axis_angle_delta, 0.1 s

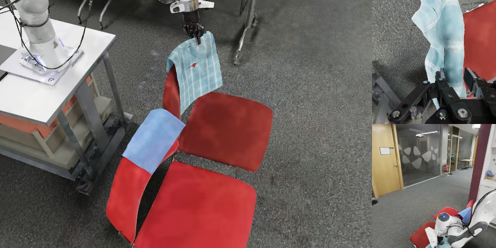R 567 360 773, 24 -13 -96, 89 -37 28, 36. Camera 938 -782 1705, -21 56 -80, 94 35 0

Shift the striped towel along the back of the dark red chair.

position: 1.4 1.9 0.4; rotation: 0.56 -0.62 -0.55 1.9; gripper: 0.0
